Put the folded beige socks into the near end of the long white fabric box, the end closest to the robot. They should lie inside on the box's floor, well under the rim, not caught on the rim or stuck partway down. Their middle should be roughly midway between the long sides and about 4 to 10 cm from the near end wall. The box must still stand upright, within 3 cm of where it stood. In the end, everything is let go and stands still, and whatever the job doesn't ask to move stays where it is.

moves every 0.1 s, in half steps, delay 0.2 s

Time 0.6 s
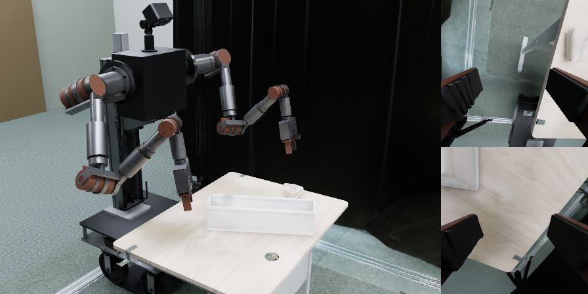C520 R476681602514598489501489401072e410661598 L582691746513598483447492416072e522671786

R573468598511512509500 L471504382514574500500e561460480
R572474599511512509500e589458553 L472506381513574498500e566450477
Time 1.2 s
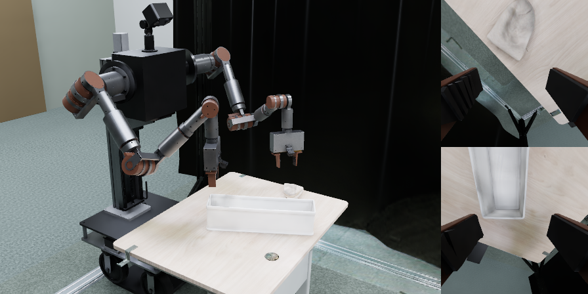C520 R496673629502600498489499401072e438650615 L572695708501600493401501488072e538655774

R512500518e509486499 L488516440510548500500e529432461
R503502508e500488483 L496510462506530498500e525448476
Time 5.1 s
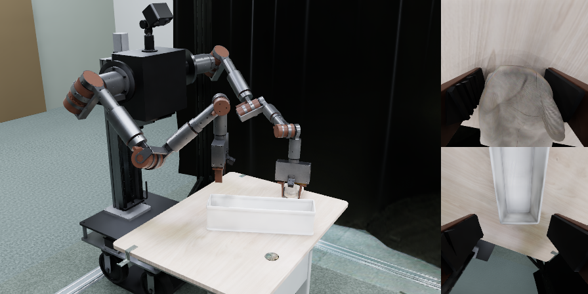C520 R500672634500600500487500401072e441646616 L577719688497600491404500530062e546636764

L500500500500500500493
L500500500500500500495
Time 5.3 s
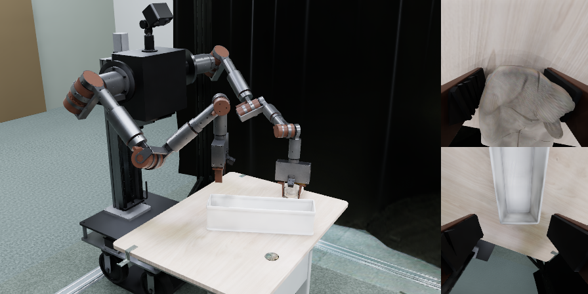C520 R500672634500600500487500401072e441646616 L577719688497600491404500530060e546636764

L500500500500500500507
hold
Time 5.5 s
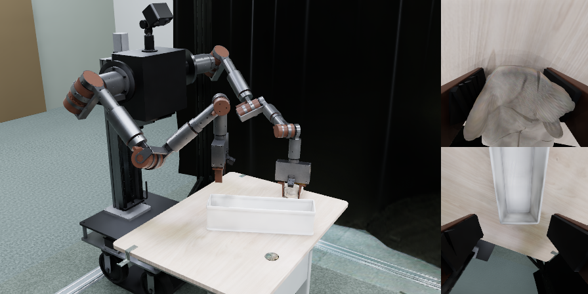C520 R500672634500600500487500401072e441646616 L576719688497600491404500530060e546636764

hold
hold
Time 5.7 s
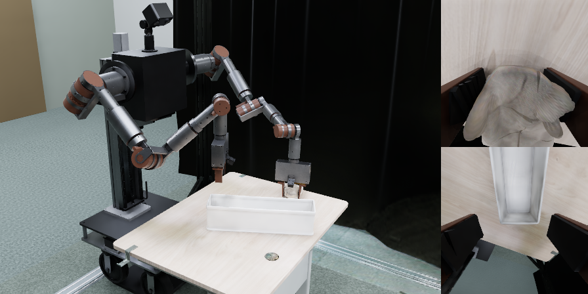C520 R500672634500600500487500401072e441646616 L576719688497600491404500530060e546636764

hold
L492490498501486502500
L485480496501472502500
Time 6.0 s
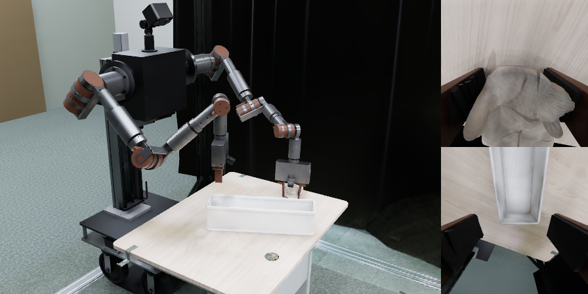C520 R500672634500600500487500401072e441646616 L576719688497600491404500530060e546636764

L470472491501456502500
L457468490502442503500
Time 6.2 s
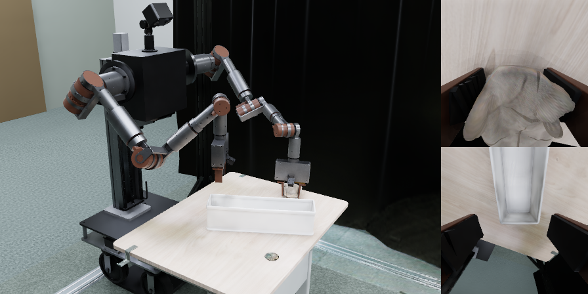C520 R500672634500600500487500401072e441646616 L575716687498600491402500519060e546637764

L445476487502436503500
L437486485504434502500
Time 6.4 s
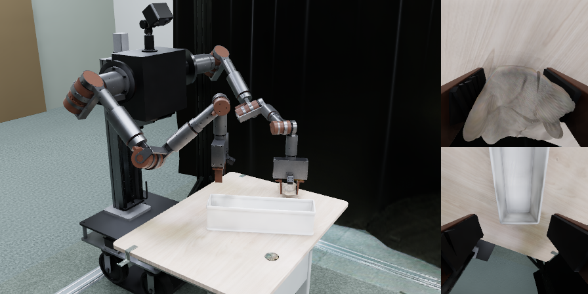C520 R500672634500600500487500401072e441646616 L571713687499600492400499496060e544639764

L431494484504434502500
L428498483504434502500e469512487
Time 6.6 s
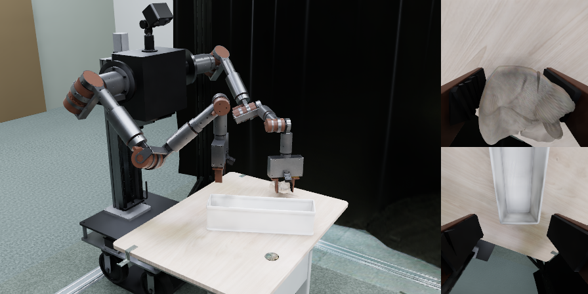C520 R500672634500600500487500401072e441646616 L565711685500600494405498470060e540642763

L427502484502434503500e472508487
L431500487504436502500
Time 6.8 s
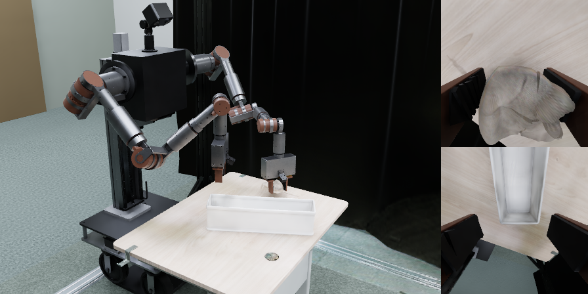C520 R500672634500600500487500401072e441646616 L557711683501600495416498446060e536643762

L427500484504436502500
L426500483502434503500
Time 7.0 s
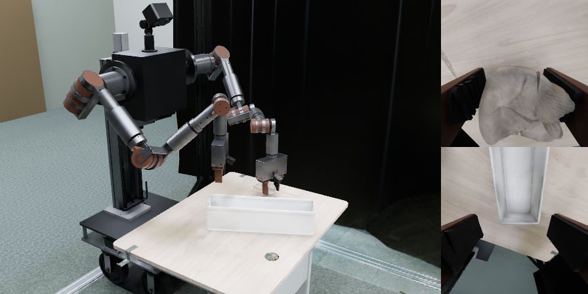C520 R500672634500600500487500401072e441646616 L550711682502600496432498427060e532644760

L428506483502434503500e468494481
L431510484505436504500e482484481
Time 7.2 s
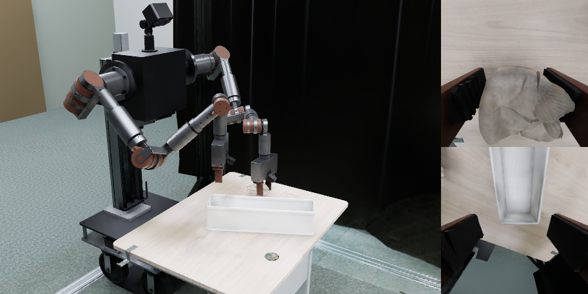C520 R500672634500600500487500401072e441646616 L542710680502600497453499412060e527644758

L448516487504454502500
L459520486501470502500
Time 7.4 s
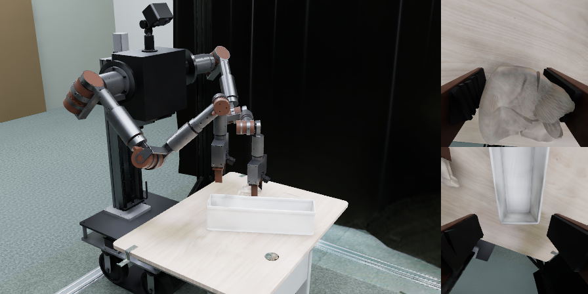C520 R500672634500600500487500401072e441646616 L535713679500600500478500403060e524644756

L472528490502486499500
L484528491
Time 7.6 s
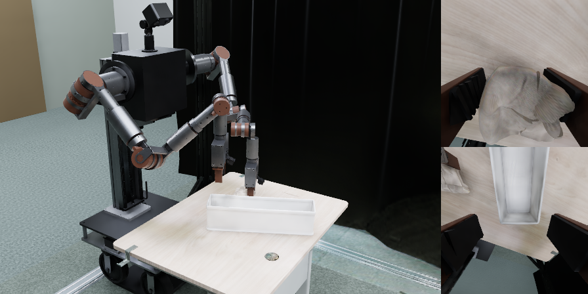C520 R500672634500600500487500401072e441646616 L530715678499600500490500401060e523642754

L495516496
hold
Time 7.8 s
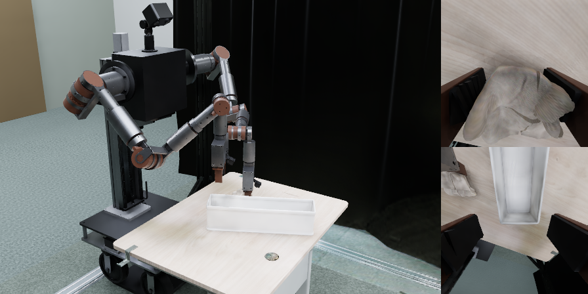C520 R500672634500600500487500401072e441646616 L528717676500600500490500400060e523641753

hold
hold
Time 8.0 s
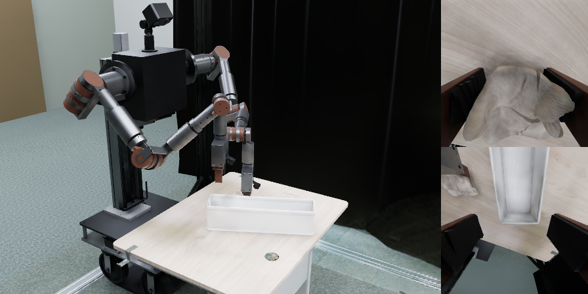C520 R500672634500600500487500401072e441646616 L528717676500600500490500400060e523640753

hold
hold
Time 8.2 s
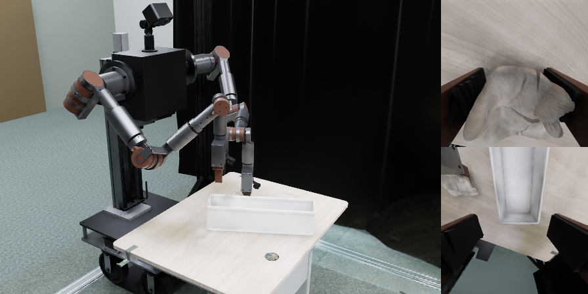C520 R500672634500600500487500401072e441646616 L528717676500600500490500400060e523640753

hold
L500500500500500500514
L500500500500500500513
hold
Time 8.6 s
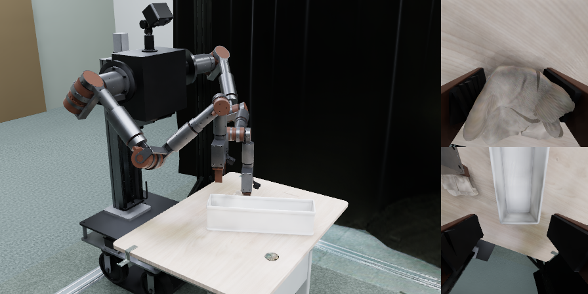C520 R500672634500600500487500401072e441646616 L528717676500600500490500400067e523640753

hold
hold
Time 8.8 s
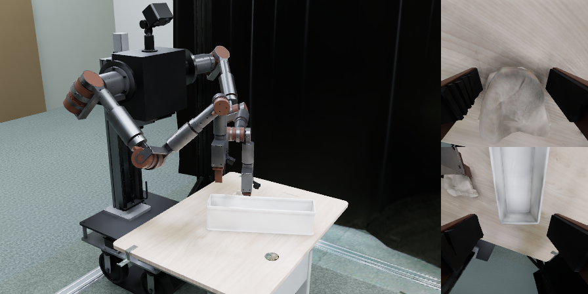C520 R500672634500600500487500401072e441646616 L528717676500600500490500400072e523640753

hold
L503484501
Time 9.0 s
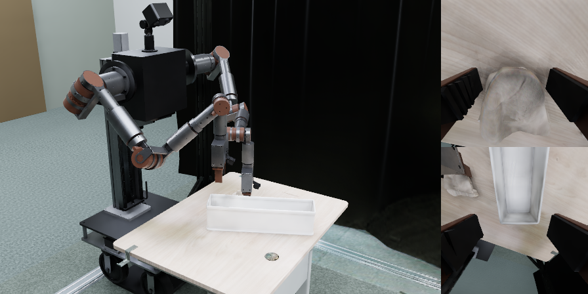C520 R500672634500600500487500401072e441646616 L528717676500600500490500400072e523640753

L506468501
L511440502
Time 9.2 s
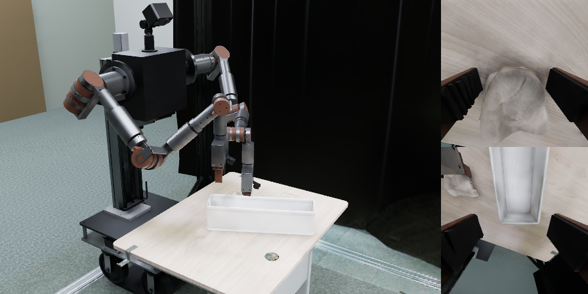C520 R500672634500600500487500401072e441646616 L528717676500600501490501400072e523640753

Re498488479 L517418503e545474506
R508504512e503486486 L536418531497498499500e570496532
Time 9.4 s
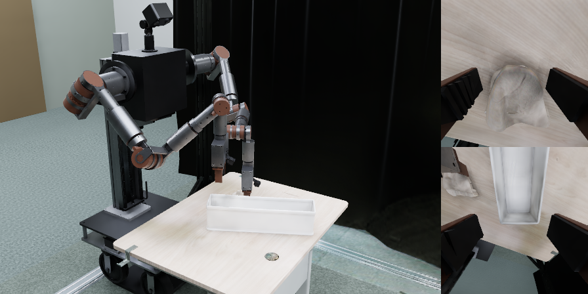C520 R500672634500600500487500401072e441646616 L529711677501600501490502401072e526639753

R515506519 L554424562497498495500
R529516546 L560446585496496493500
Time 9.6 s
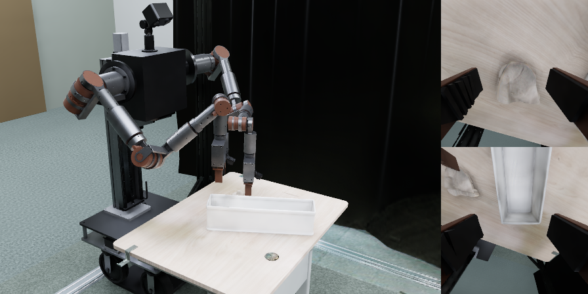C520 R500673635500600500486500401072e442645615 L532701679501600500490500400072e532639756

R543522563500498500500 L560462592494496494500
R551530579 L562470598495496496500
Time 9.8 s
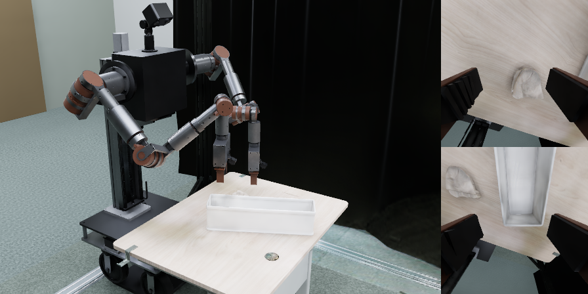C520 R503674639500600500487500401072e443645618 L538695688503600499492499400072e540642763

R557538587500498500500e534482557 L562468598497496495500
R554544587e530482559 L561466597496494493500
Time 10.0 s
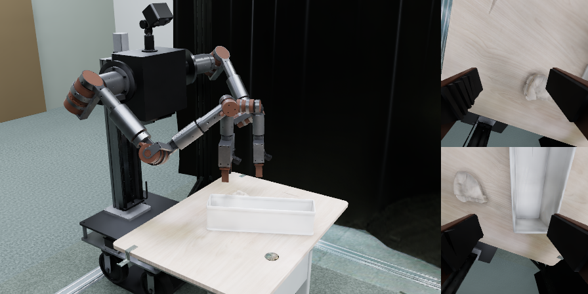C520 R509677647500600500487500401072e447644624 L544691698505600497493497400072e546646772

R551546579500496500500 L561466597496494493500
R546550575 L559466598496496493500
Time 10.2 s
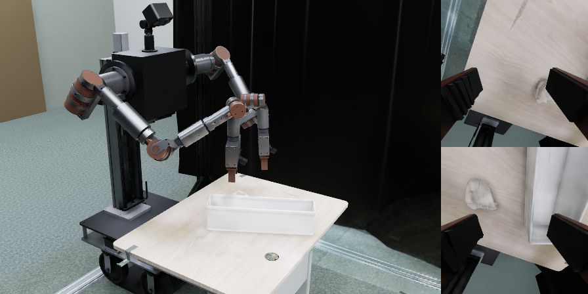C520 R515682656500600500488500401072e450642630 L551687708507600495495496400072e551649780

R542550568 L559466598494496494500
R536550560 L555470588495496496500
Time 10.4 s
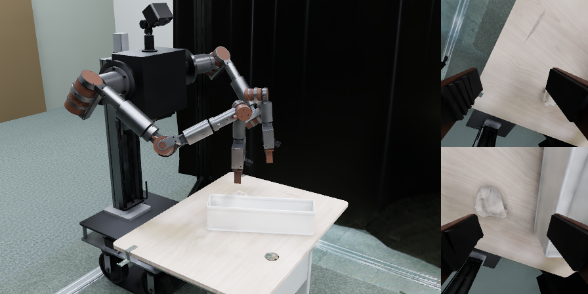C520 R520688663500600500489500401072e452641637 L557684719510599494496494400072e556651789

R534550554501498502500 L548474578498496497500
R524538539 L533480555
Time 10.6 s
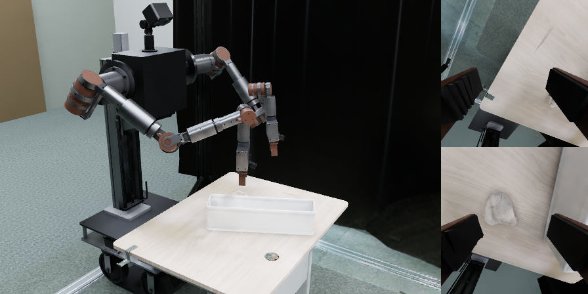C520 R525693670500600500489500401072e454639643 L563680728511599492498492400072e560652797

R516524528 L522486536498498497500
R509512513 L511494517
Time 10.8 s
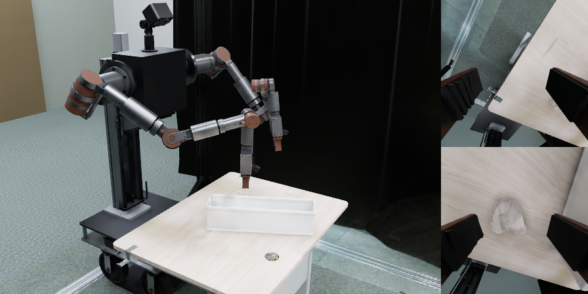C520 R527698674500600500491500400072e456637648 L567678735512599492499492400072e562652802

R502504503 L503500505
hold
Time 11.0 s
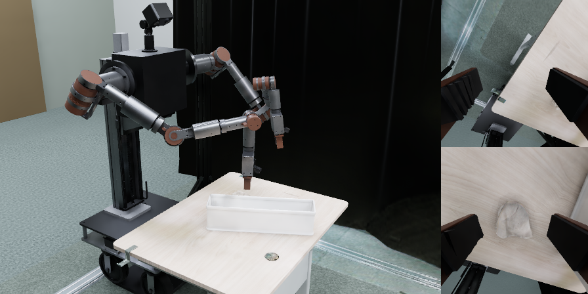C520 R528699675499600500490500400072e456636650 L568677737513599491499491400072e563652804

hold
hold
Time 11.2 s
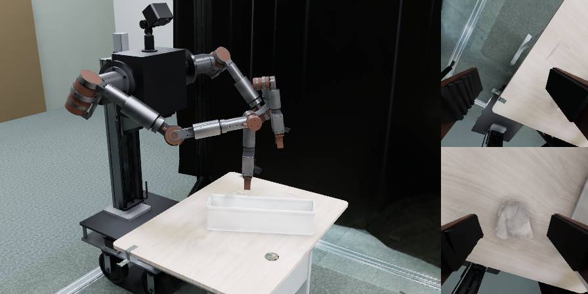C520 R528699675499600500490500400072e456636650 L568677737513599491499491400072e563652804

R503514501
R507528500500498500500
R510546500500496500500
R511560505500496500500
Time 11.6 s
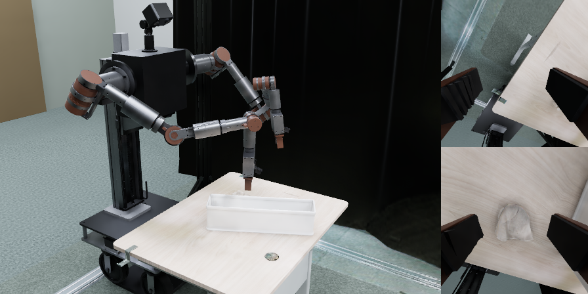C520 R529702675500600500491500400072e456636650 L568677737513599491499491400072e563652804

R502552503
R497540502
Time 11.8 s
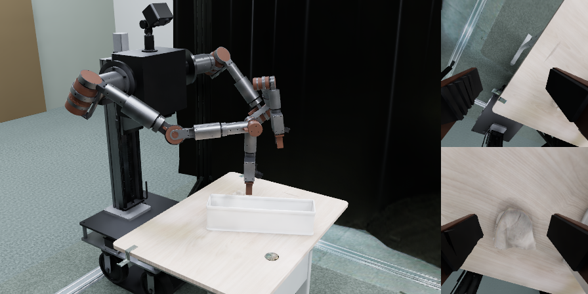C520 R531709676500600500493500400072e457635652 L568677737513599491499491400072e563652804

R494534502
R488530501
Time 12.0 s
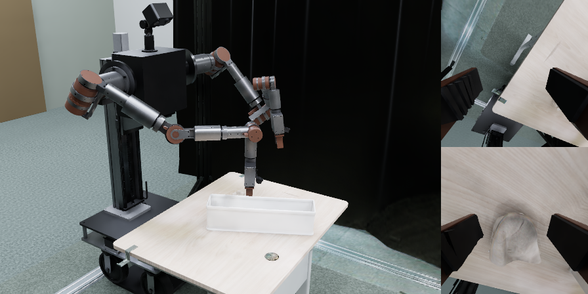C520 R531712676500600500493500400072e456635653 L568677737513599491499491400072e563652804

R490528500
R493524500
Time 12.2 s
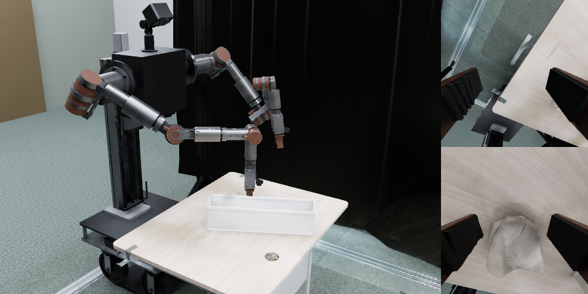C520 R530715677500600500493500400072e456637653 L568677737513599491499491400072e563652804

R496512501500500500495
R498504501500500500495
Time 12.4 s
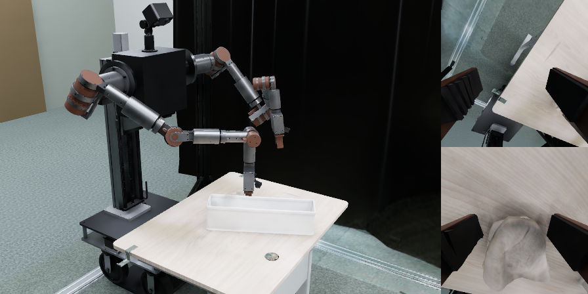C520 R529717677500600500493500400072e455638653 L568677737513599491499491400072e563652804

R500500500500500500493
R502500499500500500493e502496489
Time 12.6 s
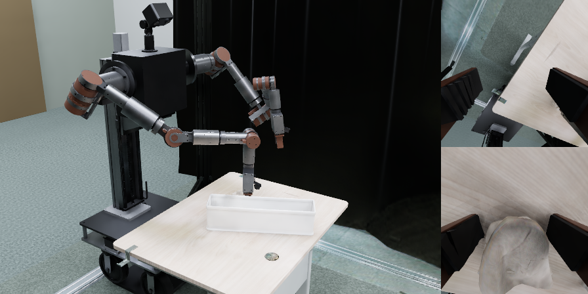C520 R529718677500600500494500400068e455638653 L568677737513599491499491400072e563652804

R502500499502500499493
R501500497500500500493
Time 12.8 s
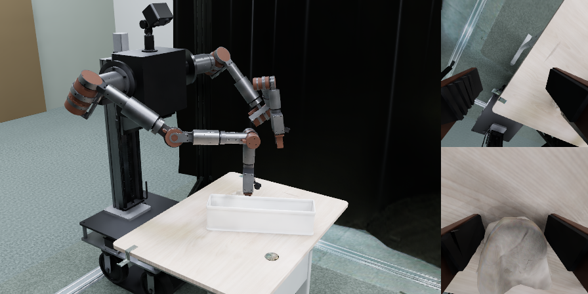C520 R529718677500600500494500400064e455638653 L568677737513599491499491400072e563652804

R500502500500500500493
R500500500500500500493
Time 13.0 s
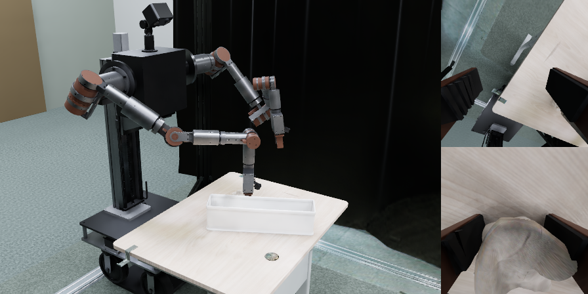C520 R529718676500600500494500400060e455638653 L568677737513599491499491400072e563652804

R500500500500500500495
R500500500500500500495
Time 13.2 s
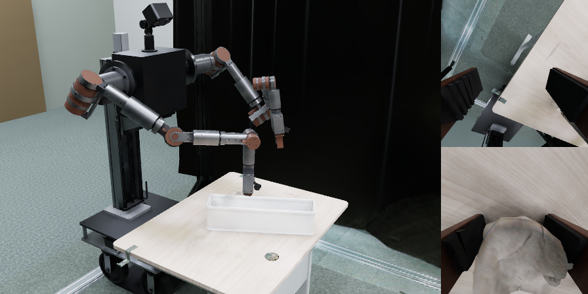C520 R529718676500600500494500400059e455638653 L568677737513599491499491400072e563652804

R500500500500500500507
hold
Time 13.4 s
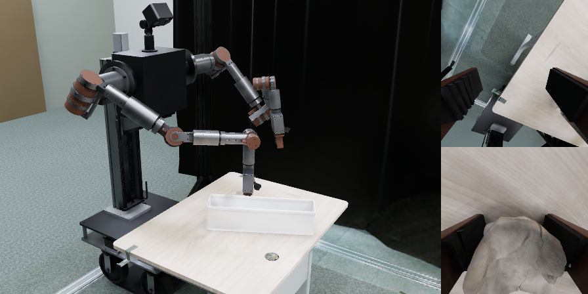C520 R529719676500600500494500400059e455638652 L568677737513599491499491400072e563652804

hold
hold
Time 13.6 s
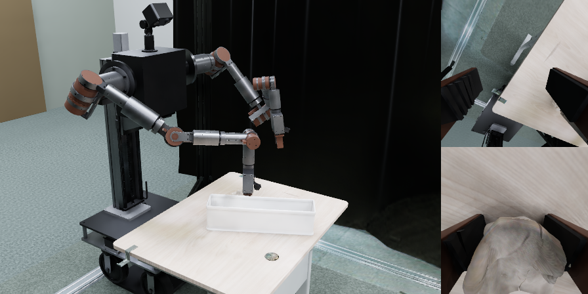C520 R528719676500600500494500400059e455638652 L568677737513599491499491400072e563652804

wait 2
R499480498
R499460496
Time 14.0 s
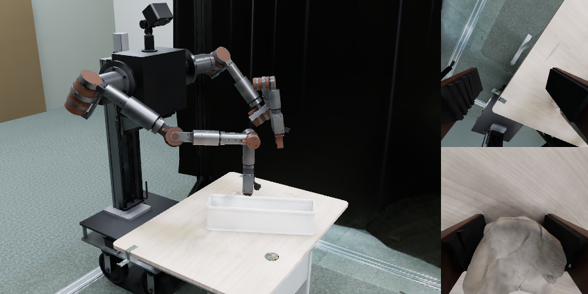C520 R528719676500600500494500400059e455638652 L568677737513599491499491400072e563652804

R500432490
R499410488499502498500
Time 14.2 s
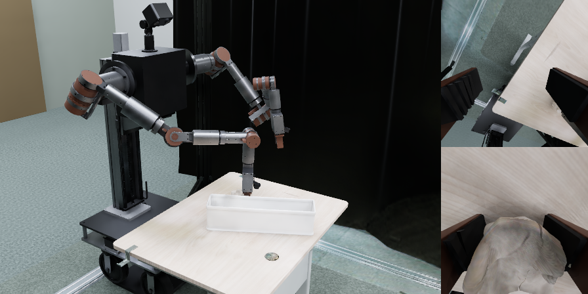C520 R528715676499600500494500400059e455638651 L568677737513599491499491400072e563652804

R499396484
R498388482
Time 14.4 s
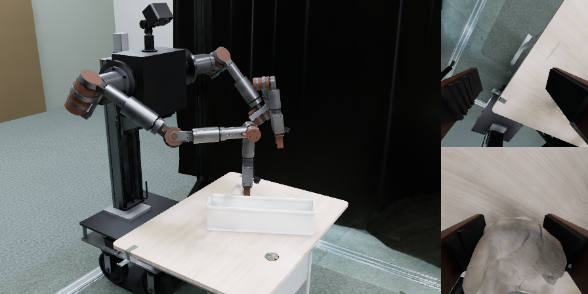C520 R527705675499600500493500400059e455637648 L568677737513599491499491400072e563652804

R490394461502502499500
R484404441
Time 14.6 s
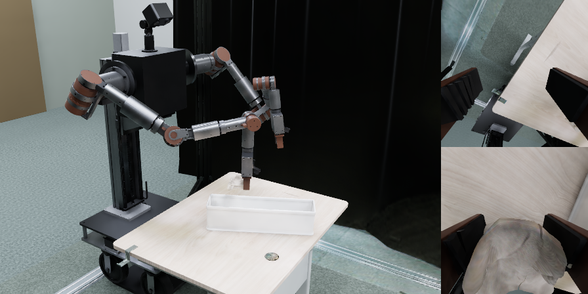C520 R527697674499600499493499400059e456636646 L568677737513599491499491400072e563652804

R475444413
R468478396499502498500
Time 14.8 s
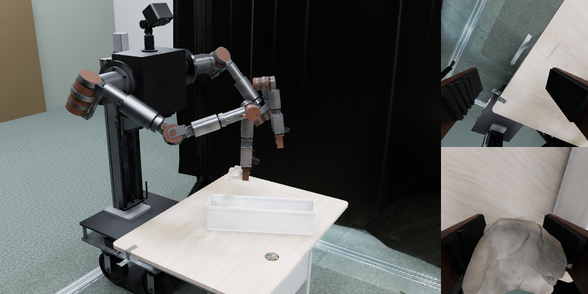C520 R524683667499600500493500400059e456634639 L568677737513599491499491400072e563652804

R463504388
R464516389
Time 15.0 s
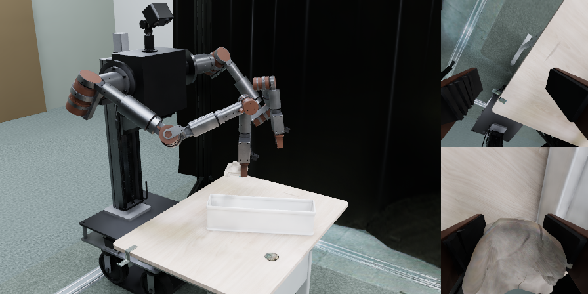C520 R522680657500600500492500400059e454635631 L568677737513599491499491400072e563652804

R466522400
R469522412500504500500
